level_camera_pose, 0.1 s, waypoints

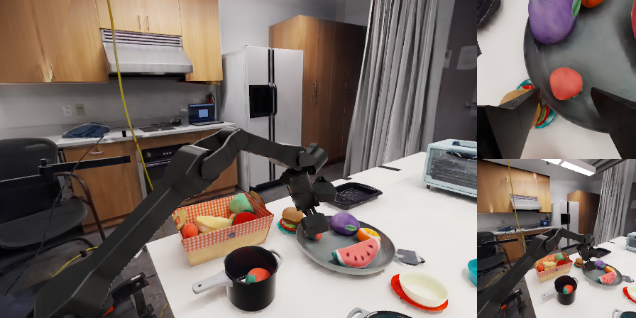R 197 363 609, 33 90 28, 5 28 -96, 63. Camera 429, -1 26 96, 100 4 0
R549591402533590528505528404063

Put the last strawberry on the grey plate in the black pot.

R551598404533590529505529404063
